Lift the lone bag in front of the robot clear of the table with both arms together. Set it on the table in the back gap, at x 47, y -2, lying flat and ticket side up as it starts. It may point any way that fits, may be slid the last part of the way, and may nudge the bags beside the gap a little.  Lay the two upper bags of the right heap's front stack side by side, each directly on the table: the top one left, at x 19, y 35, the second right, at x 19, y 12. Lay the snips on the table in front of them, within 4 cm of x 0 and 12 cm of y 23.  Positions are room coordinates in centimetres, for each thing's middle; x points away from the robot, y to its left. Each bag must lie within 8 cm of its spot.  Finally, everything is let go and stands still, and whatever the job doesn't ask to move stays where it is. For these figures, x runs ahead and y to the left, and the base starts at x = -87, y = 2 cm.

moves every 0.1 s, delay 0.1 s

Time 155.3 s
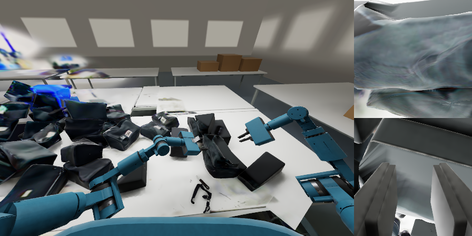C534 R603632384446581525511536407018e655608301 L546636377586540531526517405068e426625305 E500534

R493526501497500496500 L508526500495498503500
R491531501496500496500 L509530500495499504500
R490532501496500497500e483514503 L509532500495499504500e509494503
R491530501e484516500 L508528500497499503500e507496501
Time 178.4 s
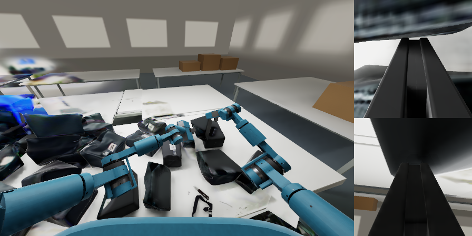C534 R572625445480565574407512465000e606606322 L532646417553562558523555420000e437603321 E500534

R557505497499487490500
R554512497499486488500
R549517498500486487500e521498497
R541527498503485484500e514506494
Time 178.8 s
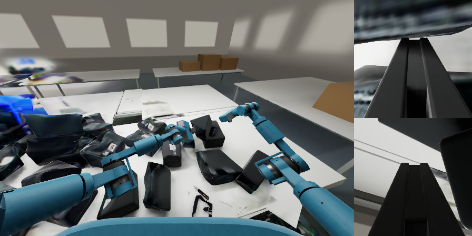C534 R595631444477569568421528445000e619604321 L532646417553562558524555420000e437603321 E500534

R534535498504484483500
R528542498505485482500
R525543499507486483500
R516534498506489488500
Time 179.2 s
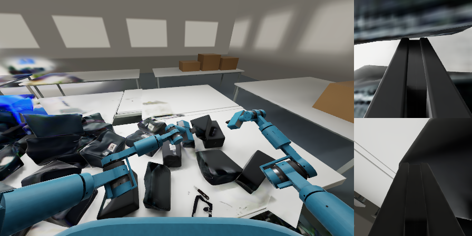C534 R606646444479569569447552433000e624608317 L532646417553562558524555420000e437603321 E500534

R510522498504494493500
R505510499502497496500
R501503499
hold
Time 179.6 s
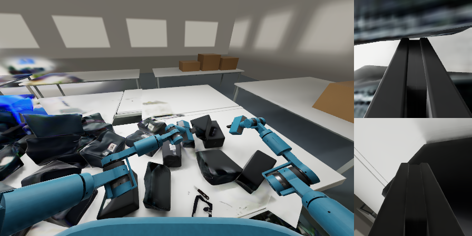C534 R609652443480568570454557432000e626612314 L532646417553562558524555420000e437603321 E500534

hold
R498503501
R496506502
R492515503
R488522503
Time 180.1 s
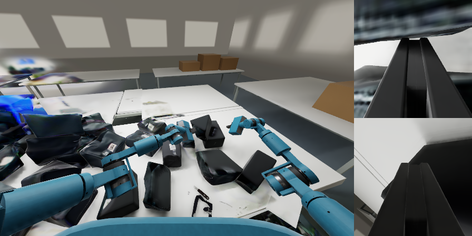C534 R608655444480568571454557432000e624613314 L532646417553562558524555420000e437603321 E500534

R486522502
R486518501
R488510499
R489505498 L500499500
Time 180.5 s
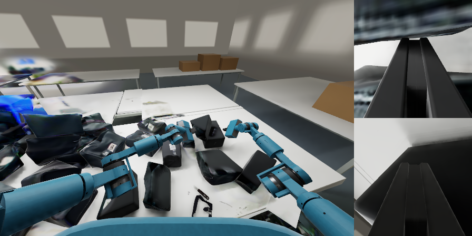C534 R603662444480568571454557432000e620614315 L532646417553562558524555420000e437603321 E500534

R490502498 L499497499
R490500497 L498495498
R491500497 L497494498
R491500498 L497494498
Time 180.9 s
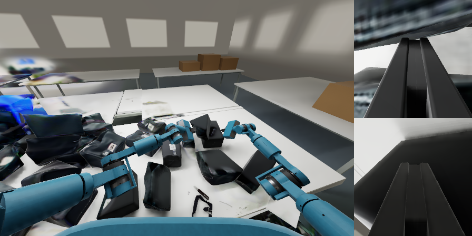C534 R599663443480568571454558432000e619616314 L532643416553562558523555420000e436603321 E500534

R491500497 L497494498
R491500497 L497493498
R492501497 L497494498
R492500498 L498494497
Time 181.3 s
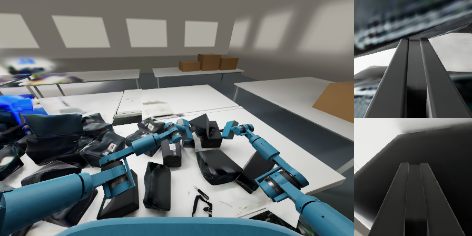C534 R595663442480568571454557432000e618617313 L531641415553562558523555420000e434604321 E500534

R494500498 L498496498
R496500499 L499498499
R498499499
hold
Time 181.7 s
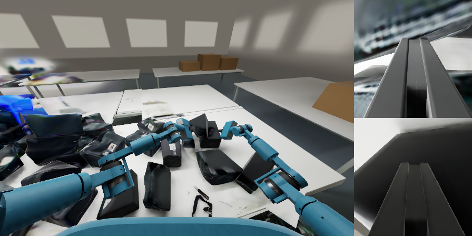C534 R594663442480568571454557432000e617618313 L530640415553562558523555420000e433604322 E500534

Re495502500
Re495502500
hold
hold
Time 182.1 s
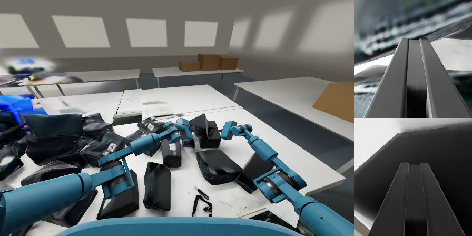C534 R593663442480568571455558432000e616619312 L530640415553562558524555420000e433604322 E500534

hold
hold
R505494499
R509487498
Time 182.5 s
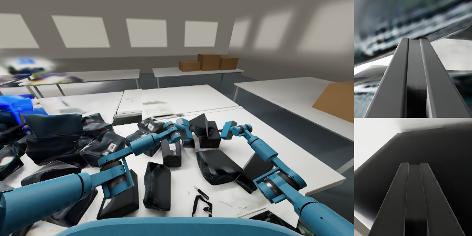C534 R593662441480568571455557432000e618619312 L530640415553562558523555420000e433604322 E500534

R502470492501495499500
R493456486503491497500
R486457486504490496500
R481463485503491496500
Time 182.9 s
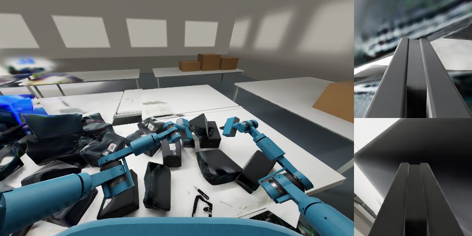C534 R591648436475567570464561429000e621618311 L530640415553562558523555420000e433604322 E500534

R476475487502493498500
R474486489502495498500e489507498
R473491488502496498500e486509498
R470492488501496499500
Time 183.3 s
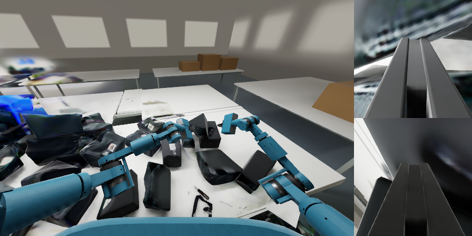C534 R580639431471565570473564428000e621619311 L530640415553562558523555420000e433604322 E500534

R472492489501496499500
R472492489502496499500
R473493489502496499500
R475493489501496499500
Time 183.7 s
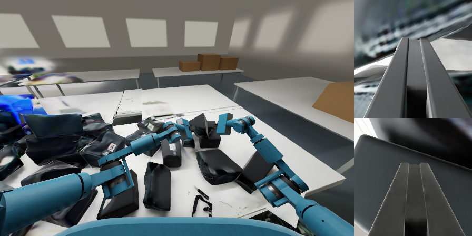C534 R569636426468565569478566428000e617621310 L530640415553562558523555420000e433604322 E500534

R482494492501497499500
R489496496e490504499
R496498498e492503499
R498499499
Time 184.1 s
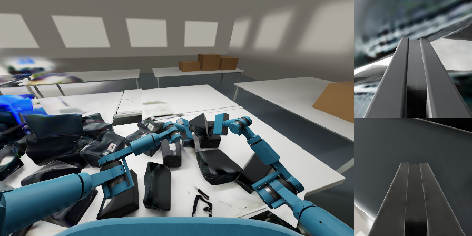C534 R563635424467564569480567428000e614622310 L530640415553562558523555420000e433604322 E500534

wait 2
R499500501
R497501501
R494503502
R492503503
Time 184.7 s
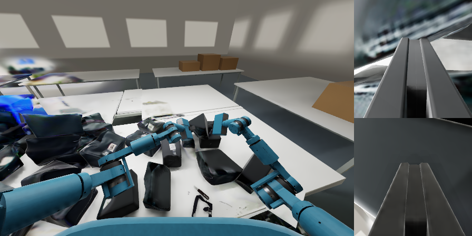C534 R562635424467564569480567428000e612623310 L530640415553562558523555420000e433604322 E500534

R493503503
R494503502
R496502501
R498501500
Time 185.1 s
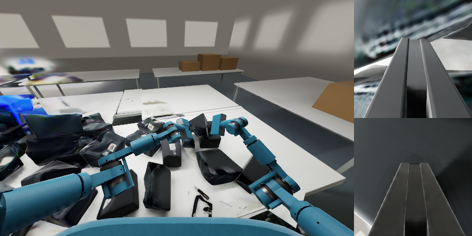C534 R560637425467564569481567428000e611623310 L530640415553562558523555420000e433604322 E500534

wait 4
R499500500
hold
L501498500
R500500499 L502497500
R502500499 L504495499
R503500499 L504493498
R503500498 L505491498
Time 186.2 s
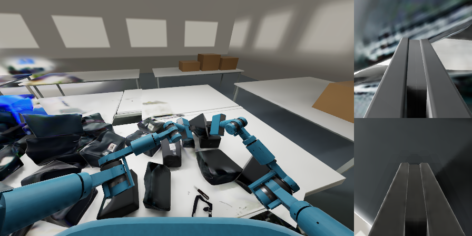C534 R559637425467564569480567428000e611623310 L530639414552563558524555420000e434603322 E500534

R504500498 L505491498
R504501499 L506491498
R503501499 L505492498
R503500498 L505492498
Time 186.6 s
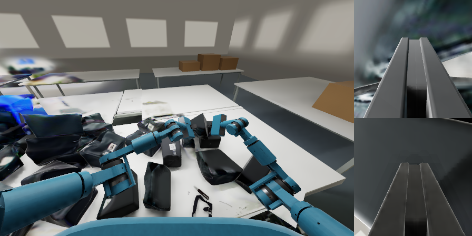C534 R561637424467564569480567428000e611623310 L533635414553562558524555420000e435602322 E500534

R503500498 L505493499
R502501499 L504494499
L502496499
hold
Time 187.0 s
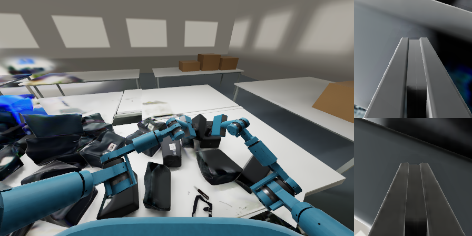C534 R561637424467564569480567428000e612624309 L534633413553562558524555420000e436601322 E500534

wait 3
R502494501 L497499499
R504490502 L493499497
R506483505499501502500 L486499496
R506476508497502503500 L482500496
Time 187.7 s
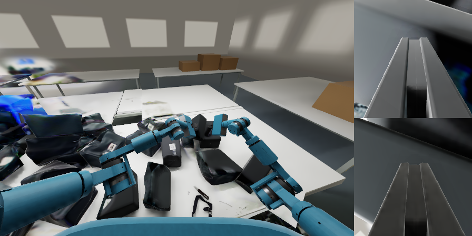C534 R563634424466565568480566428000e612621311 L532632412553562558523555420000e433602322 E500534

R503477511493508508500 L482505501
R499479512490512513500 L485509505
R495482512490513515500 L486511506
R495483513491515517500e478485512 L487511507
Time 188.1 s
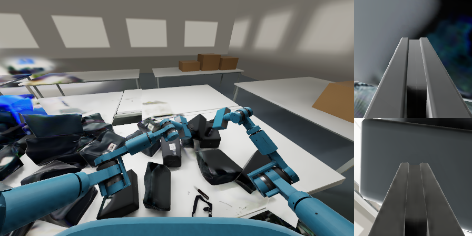C534 R564626429466568565458551425000e609614317 L525635413553562558523555420000e428605323 E500534

R492487513493515517500e478491508 L490510506
R489490513494514516500 L492508505499500501500
R487494514496512514500 L495506503
R486496515497512514500 L497504502
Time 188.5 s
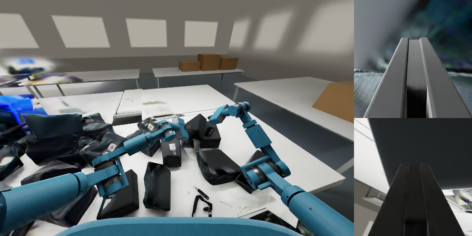C534 R560622435464565567432531433000e601611320 L522639414553563557523554419000e426606323 E500534

R485499515498512513500 L498504500
R484500515499511513500 L499503500
R484501515500511513500 L500502500
R484501515500512512500 L500502500
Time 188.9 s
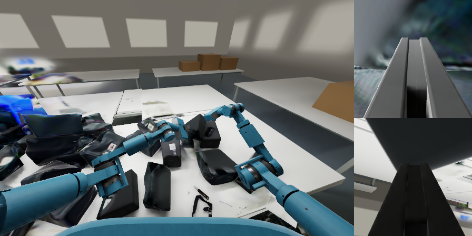C534 R554621442464558573417514447000e594610320 L522640415553563557523554419000e425607323 E500534

R484501514500511512500 L500503500
R485501514501511511500e490501498 L500503500
R489501510501508507500e496501499
R493501505501504504500
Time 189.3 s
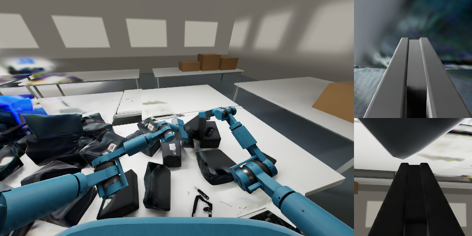C534 R549621448467552579408501461000e589611320 L522641415553563557523554419000e425607322 E500534

R497500502501502502500
hold
hold
hold
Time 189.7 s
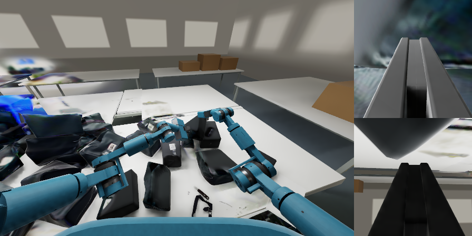C534 R548621448468551580407500462000e589611319 L522641415553563557523554419000e425607322 E500534

hold
R499502501
R498504501
R497507501
R496509502
R497508501e506499501
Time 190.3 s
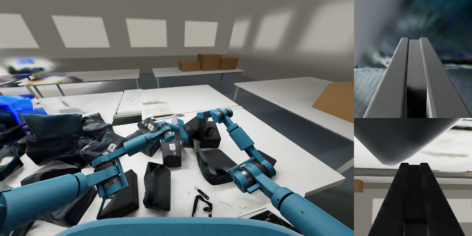C534 R547624449467551580407500462000e589611319 L522641415553563557523554419000e425607322 E500534

R499507500e508499501
R502505500
R500503500
hold
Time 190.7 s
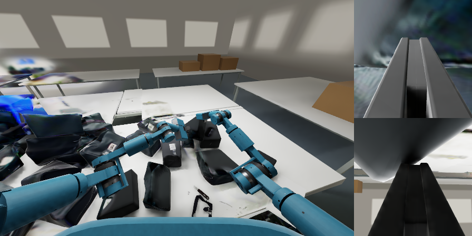C534 R546625449467551580407500462000e590611319 L522641415553563557523554419000e425607322 E500534

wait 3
L499500500
R501500500 L498500499
R503501500 L497500499
R505501499 L496500499
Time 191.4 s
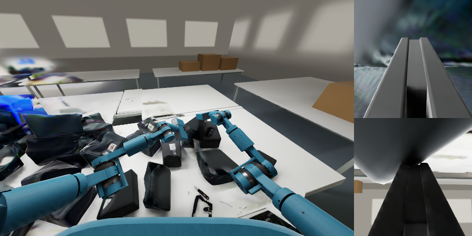C534 R546626449467551580407500462000e590612319 L521641415553563557523554419000e425608322 E500534

R510501499 L497500499
R513500499e515500500 L498500500
R514500499e516500501
R515500499 L499500500
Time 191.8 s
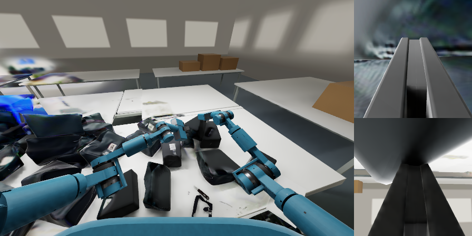C534 R551626449467550580407500462000e594613319 L520641414553563557523554419000e424608322 E500534

R514500499 L499500500
R514501499 L499499500
R514501499
R514500499
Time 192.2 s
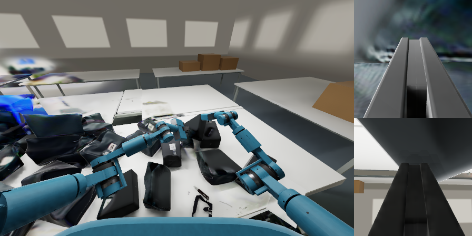C534 R556626448467551580407500462000e598614318 L520641414553563557523554419000e424608322 E500534

R513501499
R513502499
R510501499
R507501500
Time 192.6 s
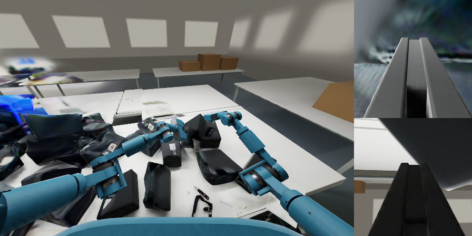C534 R561627448467551580407500462000e601614318 L520641414553563557523554419000e424608322 E500534

R503500500 Le502503497
Le502503497
hold
hold
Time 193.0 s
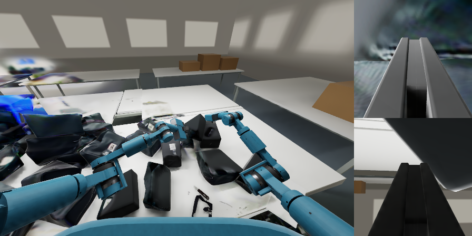C534 R562627448467551580407500462000e602614318 L519641415552563557523554419000e424609322 E500534

hold
R496495500498500500500
R492491500497500500500
R484486500497500499500
R477486499497500498500
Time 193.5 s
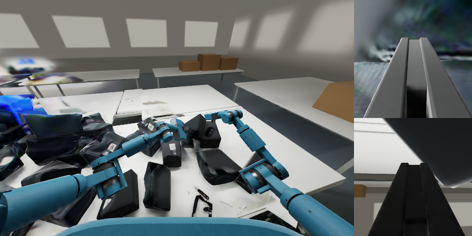C534 R559625447468554578407499463000e599612319 L520641415553563557523554419000e424609322 E500534

R471491498
R468497498
R469500497
R470501497
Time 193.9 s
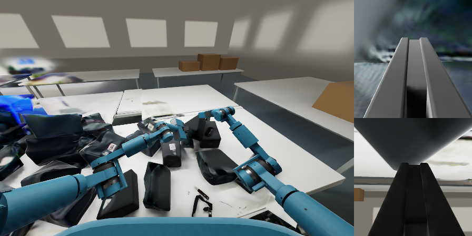C534 R547623446469556577407499463000e592609321 L519641415553563557523554419000e424609322 E500534

R474504498
R479507499
R487510500
R493512501
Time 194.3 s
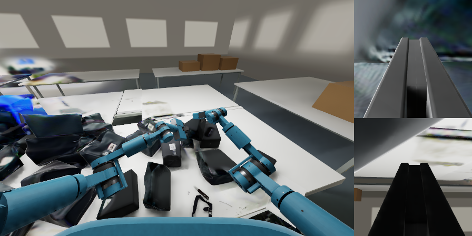C534 R538625446468555577407500462000e588608321 L519641415553563557523554419000e424609322 E500534

R499510501e505499500
R502508501e508499501
R509505502
R510502501
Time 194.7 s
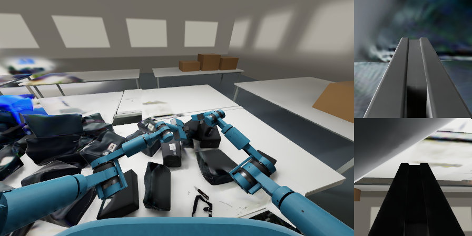C534 R538629447468555577407499462000e589609320 L519641415553563557523554419000e424609322 E500534

R511500500
R511499500
R511498500
R512498500
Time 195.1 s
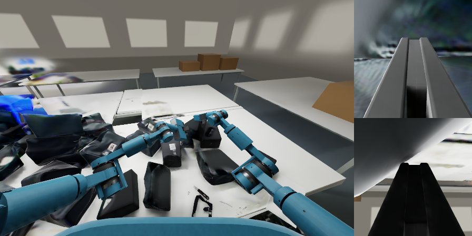C534 R543628447468555577407500462000e592609320 L519641415553563557523554419000e424609322 E500534

R512498500
R512499499
R511499499
R511499499
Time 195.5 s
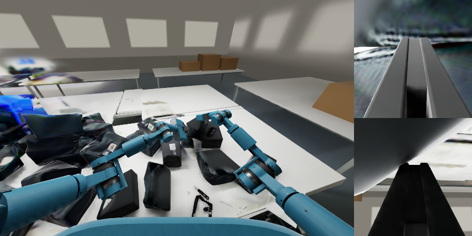C534 R548628446468555577407500462000e595610320 L519641415553563557523554419000e424609322 E500534

R511499499
R512500500
R511500500
R511500499
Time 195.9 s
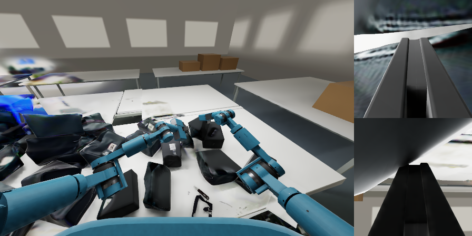C534 R552628446468555577407500462000e598611320 L519641415553563557523554419000e424609322 E500534

R508500499
R505500500
R502500500
hold
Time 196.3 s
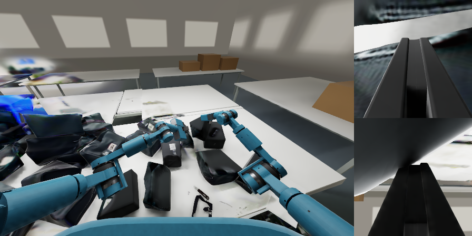C534 R554628446468555577407500462000e599612319 L519641415553563557523554419000e424609322 E500534

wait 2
R500500500501499498500
R500500500501499496500
R499501500503498492500
R499501499505496488500
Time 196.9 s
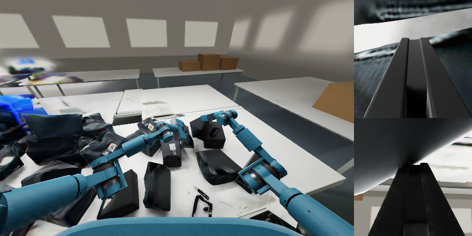C534 R555628446471555578408506461000e599612319 L519641415553563557523554419000e424609322 E500534

R499501499506495487500
R499501499506496487500
R500501499505497488500
R501501499504497490500
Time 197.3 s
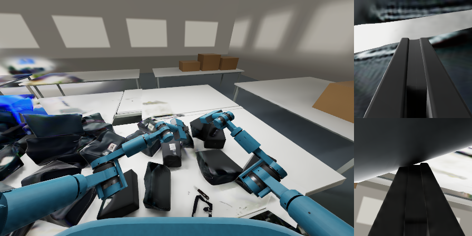C534 R554628446476554581414526457000e600613318 L519641415553563557523554419000e424609322 E500534

R503500498502498493500
R504499498501498496500
R505498499
R506499499e500504498
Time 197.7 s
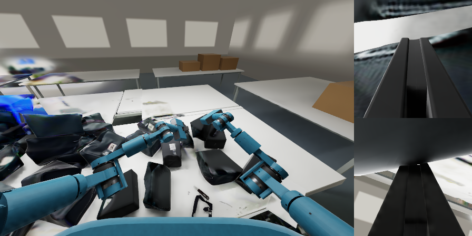C534 R556628445478554581417533455000e601614318 L519641415553563557523554419000e424609322 E500534

R505499499e497504498
R502499499
hold
hold
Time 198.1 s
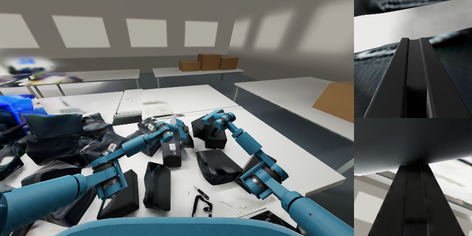C534 R558628445478554581417533455000e601614317 L519641415553563557523554419000e424609322 E500534

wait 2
L495500500
L491499501
L482500504
L475499506500499499500
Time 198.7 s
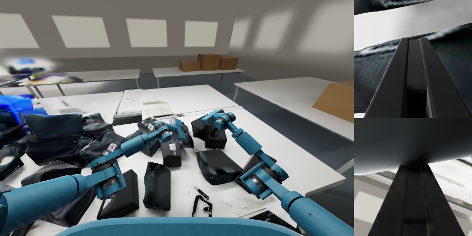C534 R558628445478554581417533455000e601614317 L516640415553563557523554419000e421610322 E500534

L473502512498496496500
L475506516497494494500
L477509518497492492500
L479511520497491491500
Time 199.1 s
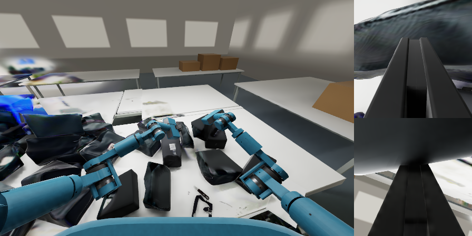C534 R558628445478554581417533455000e601614317 L506642421554560559534549420000e415612322 E500534

L482512518497492492500
L485513515498493493500
L490515511499495495500
L495516508499497497500e496499501
